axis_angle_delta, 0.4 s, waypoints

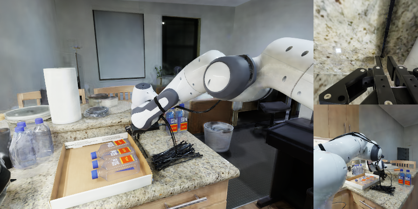R 863 141 20, 43 -2 -90, 6 100 0, 15. Camera 10 431 438, 87 -43 -25, -44 -90 -1

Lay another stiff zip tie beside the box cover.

position: -5.6 -2.0 6.1; rotation: 0.18 0.20 -0.96 9.2; gripper: 1.6
